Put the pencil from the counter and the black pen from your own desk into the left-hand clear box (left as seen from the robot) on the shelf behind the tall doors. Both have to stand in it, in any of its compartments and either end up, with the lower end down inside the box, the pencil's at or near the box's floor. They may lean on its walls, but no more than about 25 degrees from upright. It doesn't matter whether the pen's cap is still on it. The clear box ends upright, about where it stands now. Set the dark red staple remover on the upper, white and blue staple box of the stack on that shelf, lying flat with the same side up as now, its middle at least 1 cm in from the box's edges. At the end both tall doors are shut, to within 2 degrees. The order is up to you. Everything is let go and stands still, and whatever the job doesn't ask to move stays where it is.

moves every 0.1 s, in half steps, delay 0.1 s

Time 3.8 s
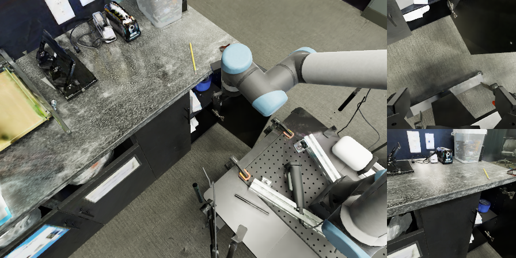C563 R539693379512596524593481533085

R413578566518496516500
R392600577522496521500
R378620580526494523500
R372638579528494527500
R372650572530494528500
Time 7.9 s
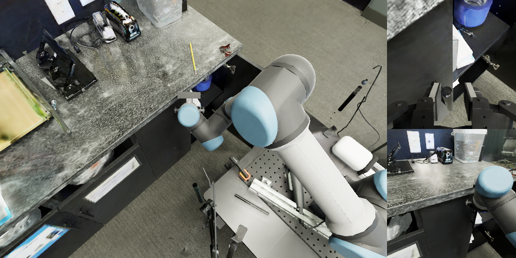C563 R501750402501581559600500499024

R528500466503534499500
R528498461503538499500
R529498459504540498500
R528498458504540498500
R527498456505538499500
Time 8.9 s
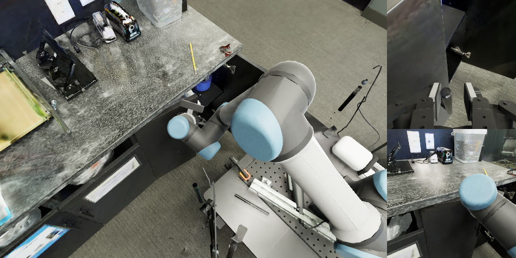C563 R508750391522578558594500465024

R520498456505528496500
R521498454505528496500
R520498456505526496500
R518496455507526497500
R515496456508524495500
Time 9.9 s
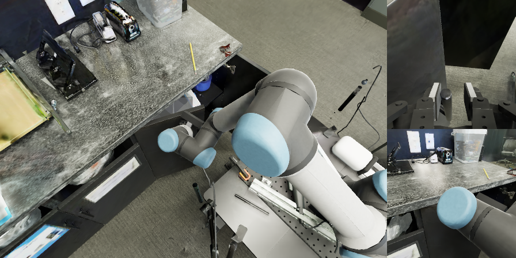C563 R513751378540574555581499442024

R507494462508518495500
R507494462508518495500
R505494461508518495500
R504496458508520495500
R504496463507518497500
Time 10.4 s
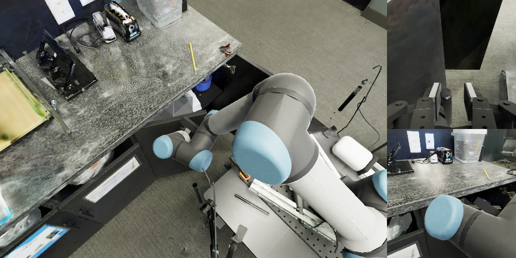C563 R514751371547570553575499434024

R502496462505518496500
R503496460505518496500
R503496457506520494500
R502496459505518496500
R500496458505518496500
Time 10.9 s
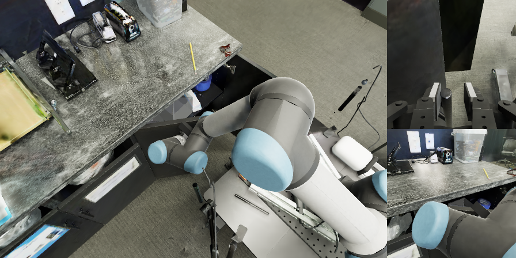C563 R514751365554568550569500427024

R499498455502520497500
R499500452502520497500
R500500453502520497500
R499502452502520497500
R497502451502520497500
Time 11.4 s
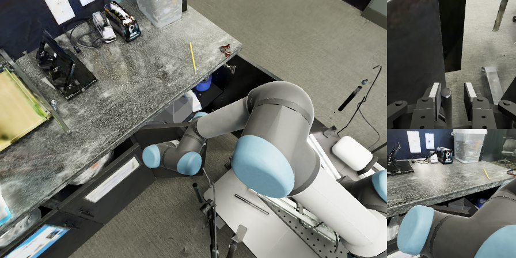C563 R514750359560566546561500421024

R497502451502522497500
R497502451501520498500
R494502452501520498500
R494502452500520500500
R493502449500520500500
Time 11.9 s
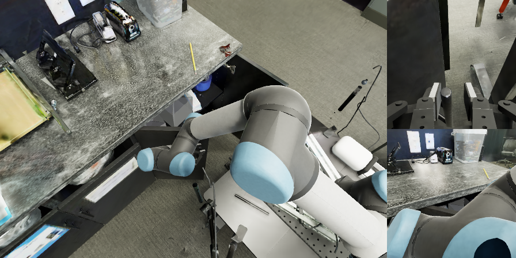C563 R513750352565565540553500415024

R492502451499520502500
R491500450499520502500
R490500452498520503500
R488500451498520503500
R488500451498520503500
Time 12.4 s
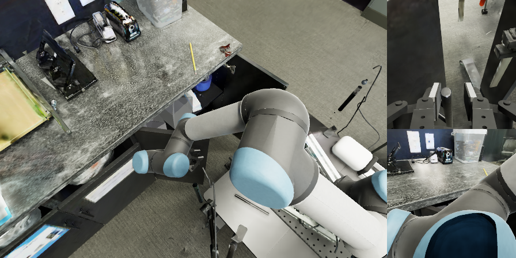C563 R512750345568566533544500410024

R485502451498520503500
R485502451498520503500
R485502451498522503500
R484502453498520503500
R482500452497520505500
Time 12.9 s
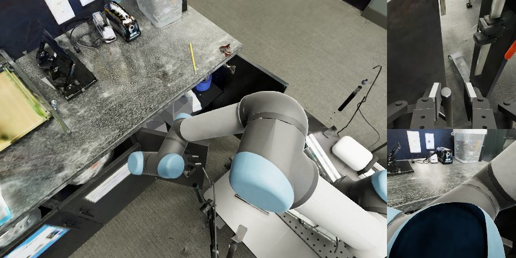C563 R509750338569567525534500406024

R481500454497520505500
R480500453497520505500
R479500454499520506500
R477500453499520506500
R476500455499520506500
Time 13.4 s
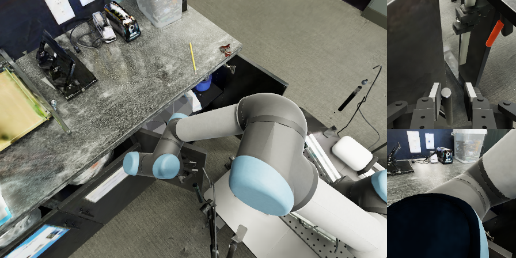C563 R506750331570570517524500403024

R476500455499520506500
R476502455499520506500
R481502465500514504500
R479502466500514504500
R479500466499514506500
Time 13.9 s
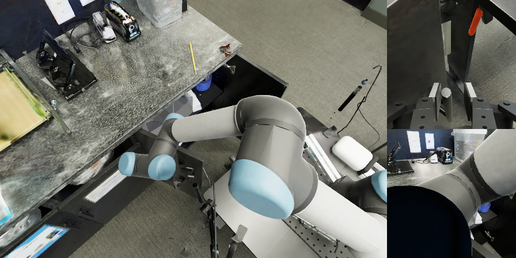C563 R502750325569572510515500401024

R475500464499516506500
R473500460499518506500
R479500469500514504500
R477500469500516504500
R475500468499516506500
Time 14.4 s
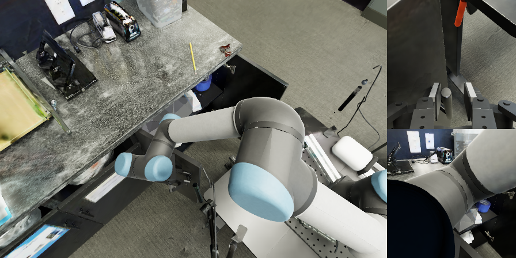C563 R499750320567574505507500400024

R471500466499516506500
R469500462500518507500
R475502471500514504500
R475502471500514504500
R473502472500516504500
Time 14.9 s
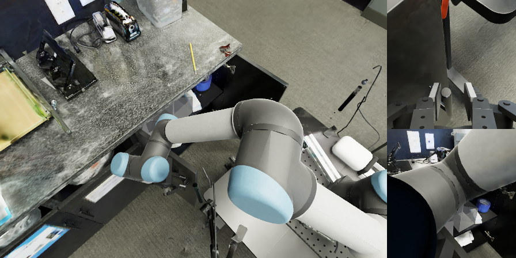C563 R495750315565576500499500400024

R469500470500516507500
R469500467500518507500
R474500473500514504500
R482502480501510503500
R488502488499506502500
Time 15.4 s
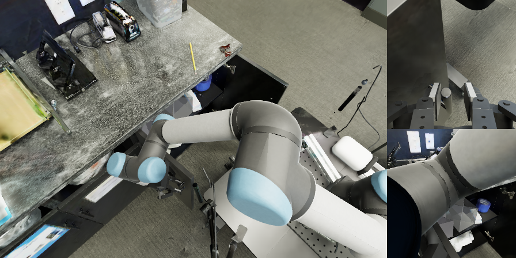C563 R490750311562578495492500400024

R490490494
R488480497
R484470500
R481462500
R478456501
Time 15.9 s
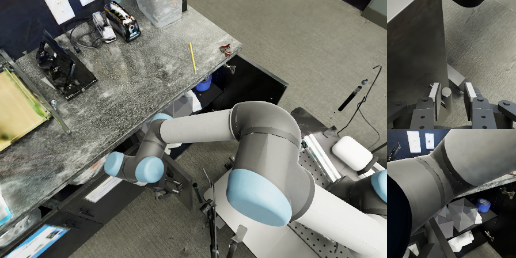C563 R488748310562579493490500401024

R476452502
R476450502
R476450502
R481460500
R486472501
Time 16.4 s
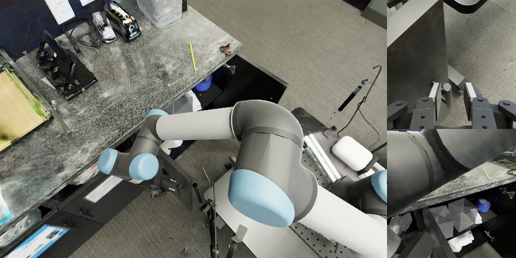C563 R485742310562578493490499401024

R491482499
R496488500
R497490501
R497492501
R497494501
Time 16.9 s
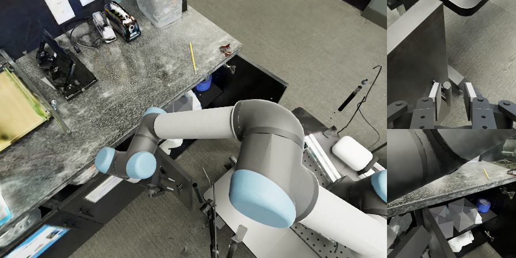C563 R484740310562578493490499401024

R497496501
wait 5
R503500499
R503496499496496502500
R504490498488492504500
R507484497481484507500
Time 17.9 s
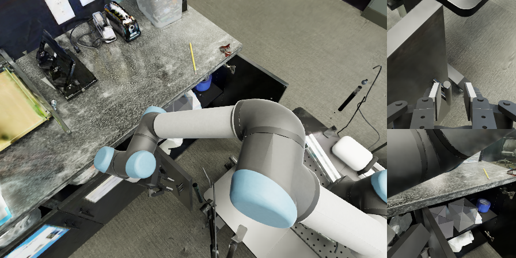C563 R484739310561579493490499401024

R509476496472478511500
R511470497465470516500
R514464497460464520500
R516458496455458524500
R519454493451454526500
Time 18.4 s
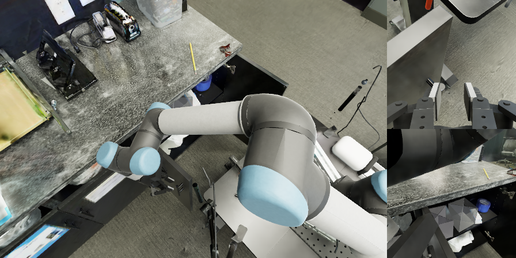C563 R485735309557581489503484401024

R521452492448450532500
R522450490447446533500
R522448490448442536500
R525446490448440539500
R525448490452440541500
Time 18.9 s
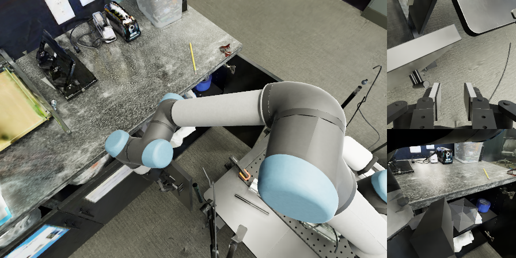C563 R487727308548586480533462413024

R526448488453440542500
R526452488456442541500
R524454487462446540500
R523458488465450537500
R521464489472454534500
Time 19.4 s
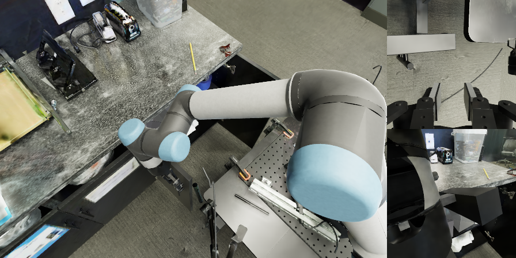C563 R491719306536589472565454439024

R520470491477460530500
R516476493480468525500
R512482496487476518500
R508490498491486511500
R507494500496492507500
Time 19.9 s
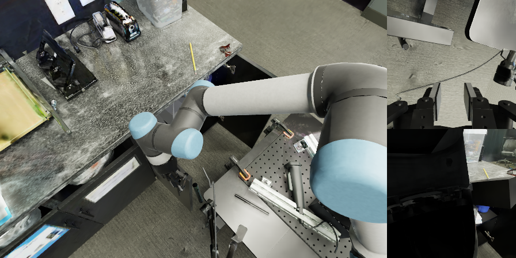C563 R493715304529590468581459459024

R504498500
R503500502
R503502502
R503502502
hold
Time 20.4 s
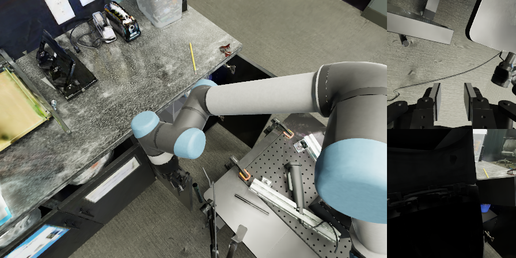C563 R494714304528590467584461462024

hold
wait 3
R502500501499498502500
R511502505497494505500
R529506510495486511500
R549510516494476517500
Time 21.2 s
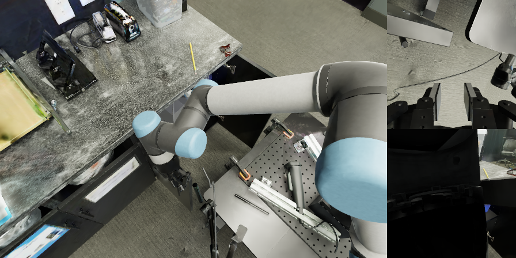C563 R494714304527590467584461462024

R568512518492466525500
R588516521490458531500
R603516519490452536500
R616518517490446539500
R624518512492442540500
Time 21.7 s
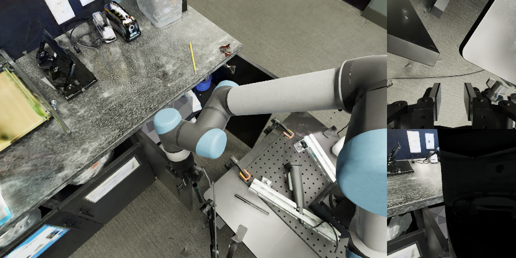C563 R505716307521592467594472480024

R628520505494442541500
R625518499497442540500
R619518493499446537500
R607514490499452532500
R589512489501460526500
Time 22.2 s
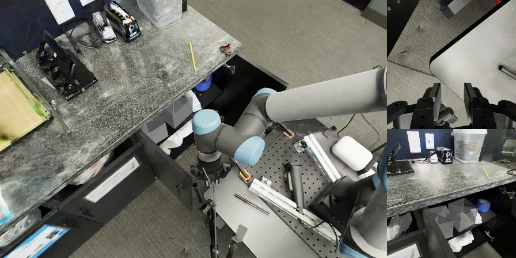C563 R524719308511594469599492509024

R565508490502470520500
R542506493502482513500
R524504496500490507500
R513502498501494503500
R505502499
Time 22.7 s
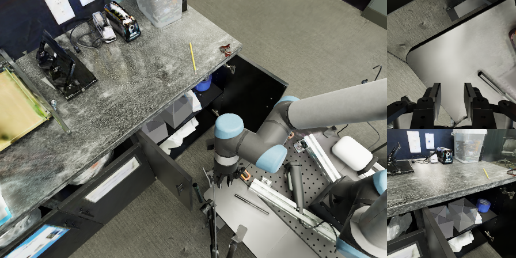C563 R533720307506595471597501524024

hold
hold
hold
R503504499502496501500
R509514494506482506500
R519530488511462509500
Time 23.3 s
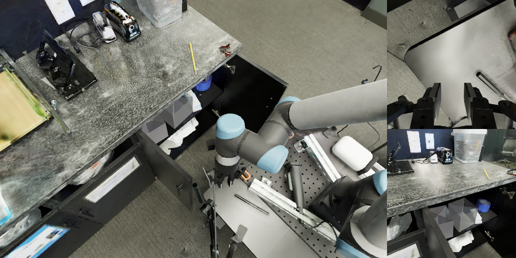C563 R534721307506596471597502525024

R529544483517440515500
R540556477523420516500
R547560473526406518500
R552558473527400517500
R552550473527402514500
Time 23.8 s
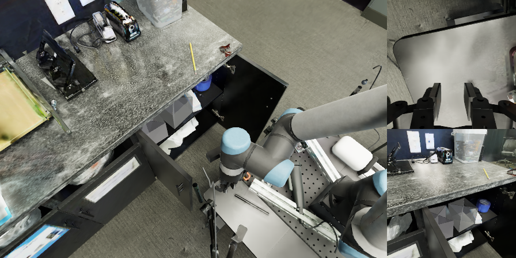C563 R538727305506598482584505554024

R547540477524414510500
R538528481519432507500
R526518488514456504500
R517512492508474502500
R509506494504486500500
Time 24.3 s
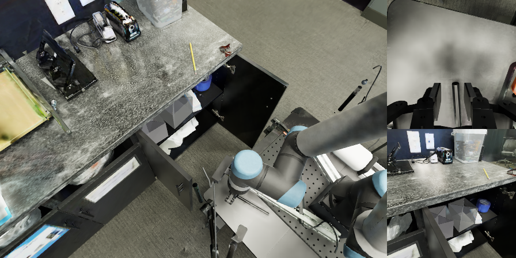C563 R544732302505600496555501584024

R505504496502494501500
R502504497
R502502497
R502502497
hold
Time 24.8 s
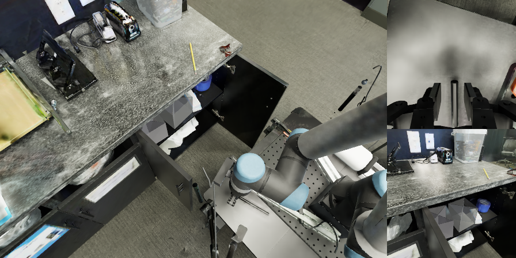C563 R545733301504600498551500586024

hold
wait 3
R499504502
R498508503
R498512503
R497514505
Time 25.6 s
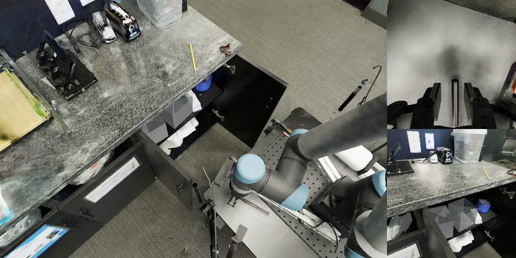C563 R545733301504600498551500586024

R497514505
R497512505
R496512507
R496510507
R496510507
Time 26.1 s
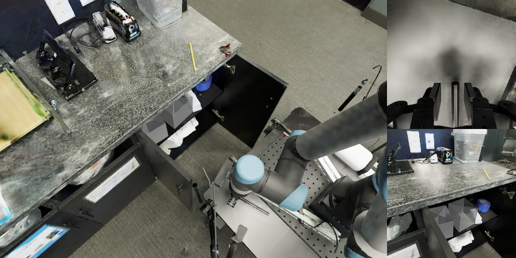C563 R545735301505600497551500586024

R496508507
R496508507
R496508507
R496508507
R496506507
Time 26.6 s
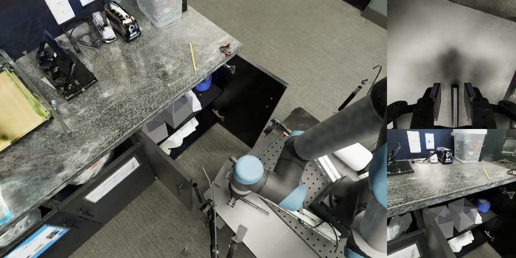C563 R545737301505600497551500586024

R496506507500498500500
R496506507
R496506507
R496508507
R496506507
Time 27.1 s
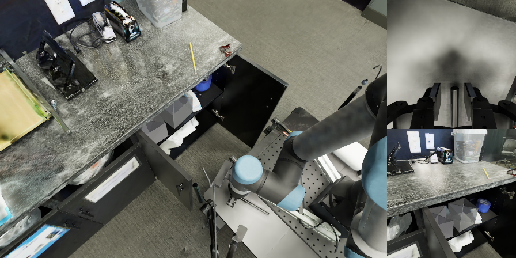C563 R545738301505600497550500586024

R496504507
R496502507
R496500507
R497500505
R498498503
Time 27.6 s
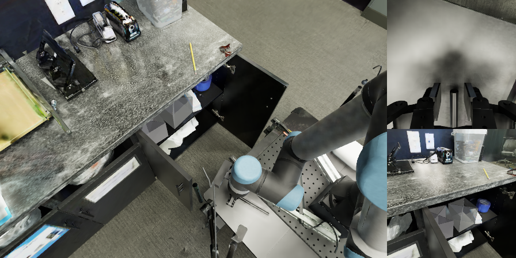C563 R545739302505600497550500586024

R499498502
R499500502
R500500500
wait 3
R501500498500500500475
R501500498500500500475
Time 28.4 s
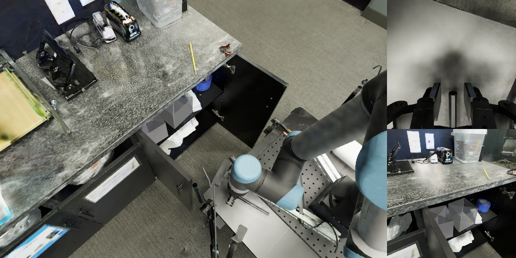C563 R545739302504600497550500586024

R501500498500500500475
hold
R503500499500500500487
R503500499500500500491
R501500498500500500491
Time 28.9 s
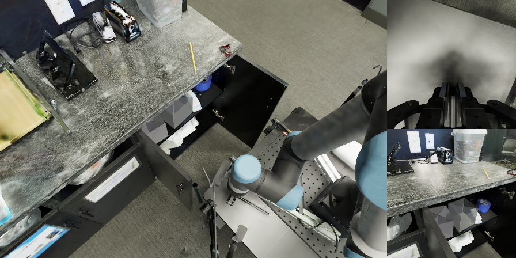C563 R545739302504600498551500586009

R501500498500500500491
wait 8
R497494510503504502491
R487476529513516506491
R472450561525534513491
R460418593539554521491
R449384621548572532491
R448356639557586542491
R451336646559592550491
